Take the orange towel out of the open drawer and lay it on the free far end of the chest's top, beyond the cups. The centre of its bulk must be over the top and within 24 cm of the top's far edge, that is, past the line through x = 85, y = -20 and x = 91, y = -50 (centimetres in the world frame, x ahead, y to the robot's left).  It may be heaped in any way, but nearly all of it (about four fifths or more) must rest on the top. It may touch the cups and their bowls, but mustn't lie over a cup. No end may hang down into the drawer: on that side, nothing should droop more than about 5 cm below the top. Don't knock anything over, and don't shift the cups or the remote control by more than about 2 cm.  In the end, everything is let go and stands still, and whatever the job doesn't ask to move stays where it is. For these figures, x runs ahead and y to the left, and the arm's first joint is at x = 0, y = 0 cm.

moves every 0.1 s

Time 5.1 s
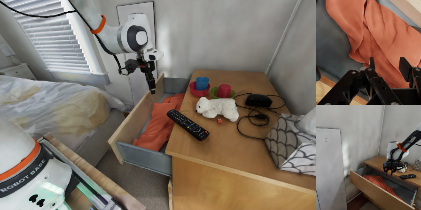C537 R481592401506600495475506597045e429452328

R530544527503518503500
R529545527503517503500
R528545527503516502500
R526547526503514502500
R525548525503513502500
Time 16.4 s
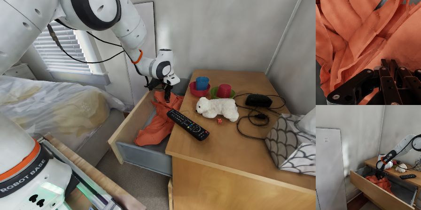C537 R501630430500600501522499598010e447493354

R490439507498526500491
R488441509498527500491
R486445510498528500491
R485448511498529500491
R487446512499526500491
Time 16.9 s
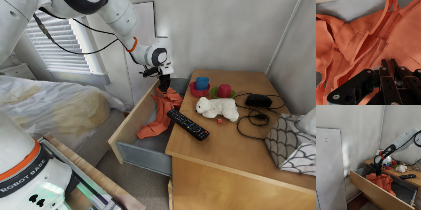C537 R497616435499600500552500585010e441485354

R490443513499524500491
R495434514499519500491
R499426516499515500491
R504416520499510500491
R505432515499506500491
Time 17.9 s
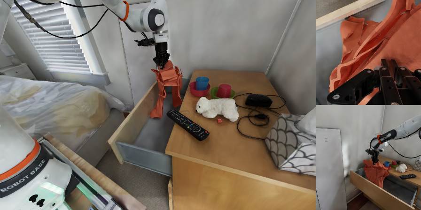C537 R496577449498600501568501573010e434476352

R514424517500499497491
R517418519501496495491
R516433514500496495491
R518432513501494492491
R522432513502490488491
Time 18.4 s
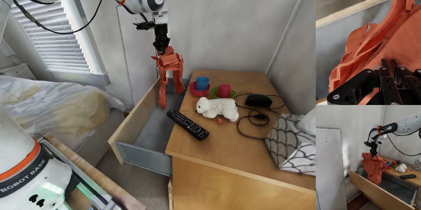C537 R498557456502600504566496575010e434475352

R526425514504487485491
R528419514505484482491
R529414513507483480491
R524432508505487484491
R524432508506486483491
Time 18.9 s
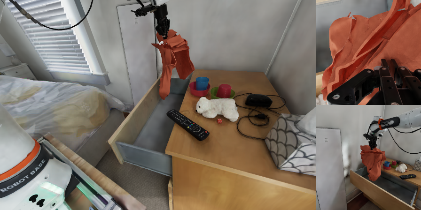C537 R504538462515598513552481583010e432472351

R526431509507485482491
R529424512508483479491
R529417512509482478491
R528414511509481477491
R522432505506486483491
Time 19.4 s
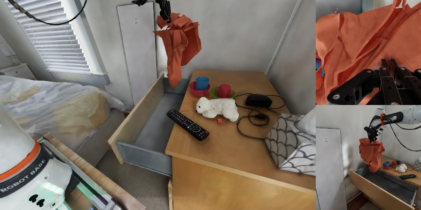C537 R512516470531590529527462588010e431468348

R522433505506487483491
R518450501504491487491
R516461499503494489491
R512470496501496492491
R510475494501497494491
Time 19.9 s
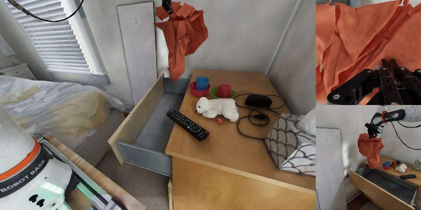C537 R515507472536586536516456589010e430466346

R510476494501498495491
R509476494501499495491
R507479494501499496491
R504485496
R500492498
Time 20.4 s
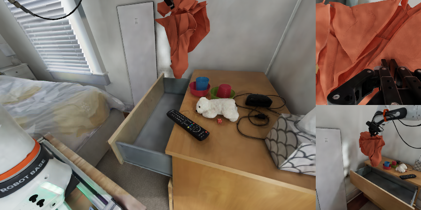C537 R518501471540584537513455588010e430465345

hold
R498504501
R498505501
R499504500
R500503500
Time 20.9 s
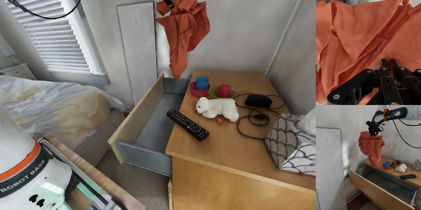C537 R517501471539584537512455588010e430464345

hold
hold
hold
hold
hold
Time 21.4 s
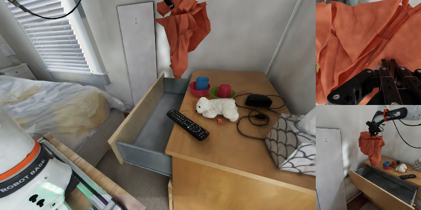C537 R517501471539584537512455588010e430464345

hold
hold
R511497500502499498491
R522495499504497496491
R536494498507495494491
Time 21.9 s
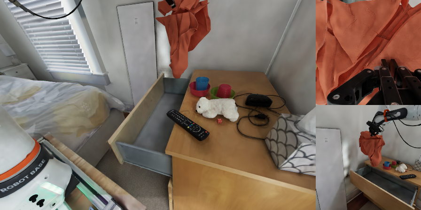C537 R521500471541582540510452587010e431464344

R544494497509493493491
R547495498510492493491
R547496497510492494491
R546497498510492494491
R545499499510492494491
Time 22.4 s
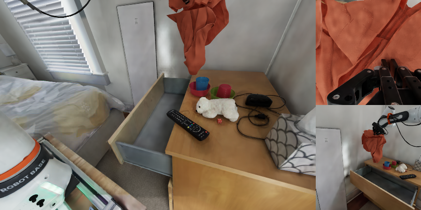C537 R539497468545572552498442581010e438465341

R545500498510493495491
R546501497510493495491
R546501496510493495491
R548502495510493495491
R549503495510493495491
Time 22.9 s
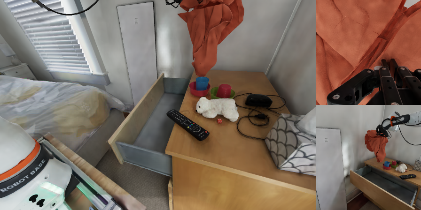C537 R555498463545563563489434574010e446469338

R547503496509494495491
R546509495508494496491
R545515495508494497491
R536514498507495498491
R533522499506496498491
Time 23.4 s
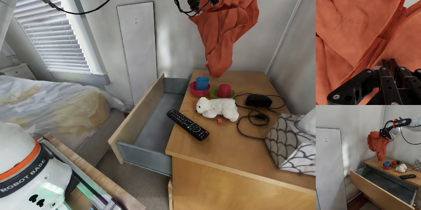C537 R569502458544558569482431570010e455476336

R529529500505496499491
R522525503505497499491
R518532504503498500491
R514537504502498500491
R510537505501498501491
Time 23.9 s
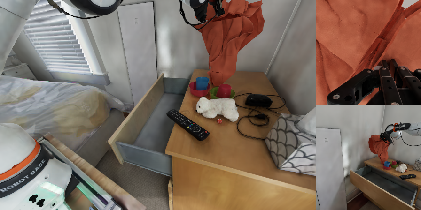C537 R575514456542557570480430569010e459483336

R507543505500498502491
R506547504499499502491
R505548504499499502491
R504549504499499502491
R502550504499500502491
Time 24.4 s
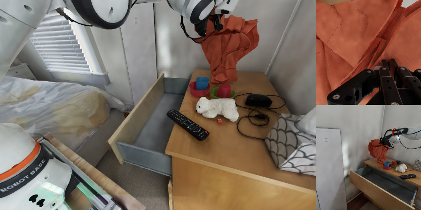C537 R576529456540561569481432571010e462488337

R502548504499500502491
R500549503498500502491
R499551503497500502491
R499547504497500502491
R499549503497500502491
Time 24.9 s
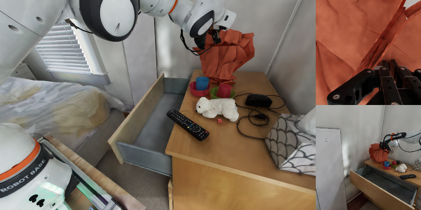C537 R576546455538564566484434573010e463495338

R498555503496500503491
R500550502496500502491
R501552502496500502491
R502550502496500501491
R503546503496500501491
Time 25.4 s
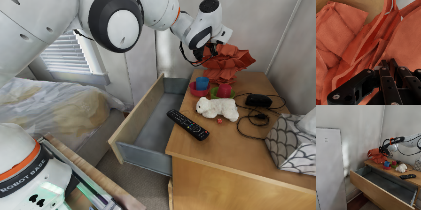C537 R575561454535568564487436576010e465500339

R504533504497500500491
R503528505497500499491
R503525505
R502524505497500500491
R502524505
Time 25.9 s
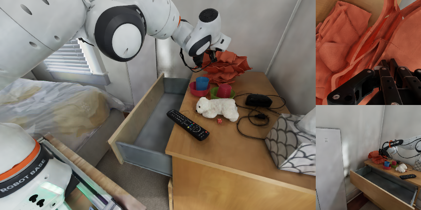C537 R575571453535570562488438577010e465506340

R502522505
R501521505
R500520505497499501491
R500521504497499501491
R499521504497499501491
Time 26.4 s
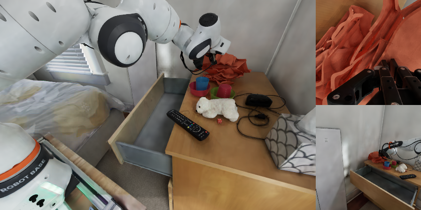C537 R576574453535570562488438577010e465509341

R499519504497499501491
R498516504497499501491
R498514505497499501491
R498512505497499501491
R497512505497499501491
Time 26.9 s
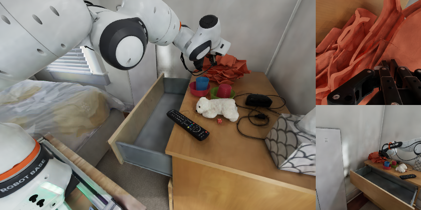C537 R576576453535571561488438578010e465511341

R497513504497499501491
R498509505
R501503504
R503496503
R504493501
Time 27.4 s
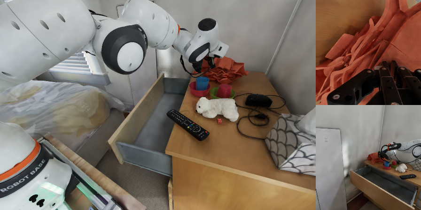C537 R575580454534573560487441579010e464515343

R503494500
R503495499
R502497498
R502499498
R501500498
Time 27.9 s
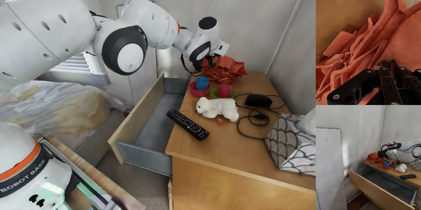C537 R575579454534572560488440579010e464515343

R501500498
R501499498
R501499498
R501499498
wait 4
R500499500500500500530
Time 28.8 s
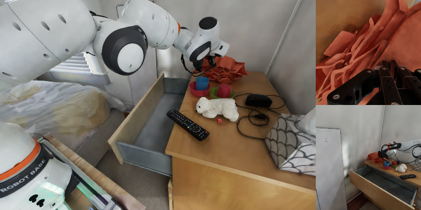C537 R576579454534572560488440579010e464515343

R499499500500500500530
R499500500500500500529
R499500500500500500520
R499500500500500500511
hold
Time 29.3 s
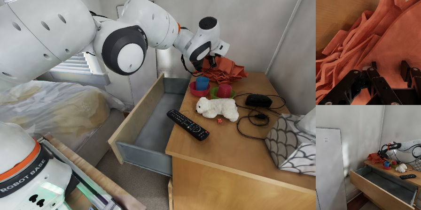C537 R576579454534572560488440579040e464515343

hold
hold
hold
hold
hold
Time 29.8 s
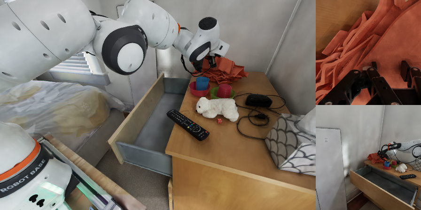C537 R576579454534572560488440579040e464515343

hold
hold
hold
hold
R498493498
R497485496
